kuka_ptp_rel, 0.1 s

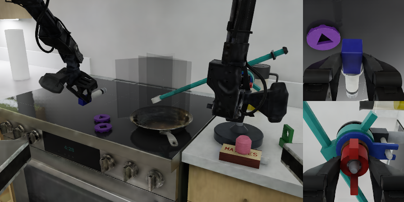R joints 32 43 41 58 -88 83, 425 -236 200, 90 -44 0, -2 -5 -100, 33. L joints -6 52 -19 2 30 -153, 612 243 92, 43 -2 -90, 49 84 22, 24. Camera -290 7 397, 94 0 -33, 0 -100 0

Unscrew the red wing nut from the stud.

R: PTP_REL {A1 0.04, A2 0.05, A3 -0.10, A4 0.01, A5 -0.08, A6 -0.13}
R: GRIP(19.9)
L: PTP_REL {A1 0.76, A2 2.13, A3 -3.06, A4 -1.62, A5 3.24, A6 -3.48}
L: GRIP(11.1)
